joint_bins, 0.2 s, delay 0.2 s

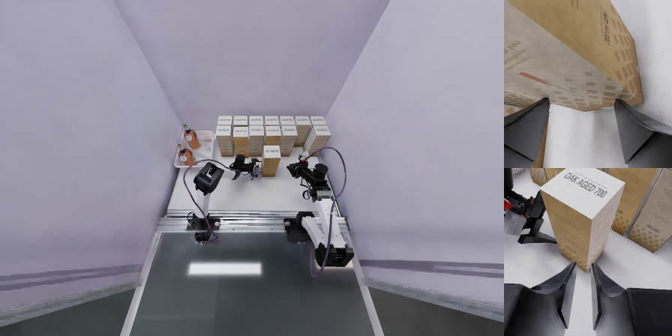R joints -1 43 43 -17 -33 -10, 271 -217 270, 81 55 -22, 56 -83 2, 19. L joints -33 120 61 39 45 51, 386 -63 77, 18 -95 -24, -81 -1 -58, 75. Camera -165 11 956, 53 -1 -85, 0 -100 1

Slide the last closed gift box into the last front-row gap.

118 115 112 134 138 131 96 118 139 147 121 118 124 210
